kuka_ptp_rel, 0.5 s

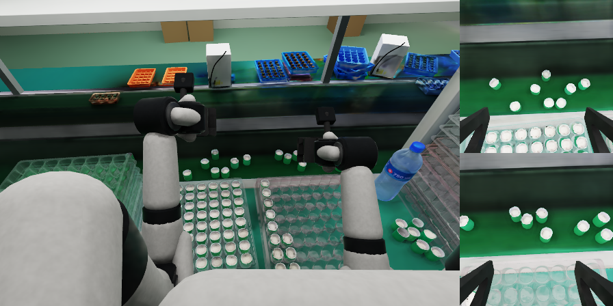R joints 14 0 -6 -136 -6 75 0, 547 -170 198, 74 0 -67, 0 -100 0, 75. L joints 3 1 0 -142 19 90 19, 546 173 296, 75 0 -66, 0 -100 0, 89. Torso joints 704. Base. Camera 66 60 673, 70 2 -71, 1 -100 -2

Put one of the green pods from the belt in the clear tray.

R: PTP_REL {A1 -5.60, A2 -5.65, A3 4.42, A4 18.14, A5 -1.12, A6 -6.59, A7 0.48}
R: GRIP(42.1)
SET_base({forward 0.3, left 0.0, turn_left 0.00})
